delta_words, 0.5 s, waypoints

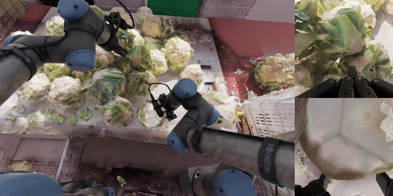R 119 709 312, -13 98 12, -44 -17 88, 72. L -93 477 503, 33 87 38, 75 0 -66, 0. Camera 760, 4 87 49, 100 -4 0

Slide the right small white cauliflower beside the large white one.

R right 40 up 92 away 48 tipaway 0 close 1 L left 1 down 1 away 1 tipaway 0 close 1
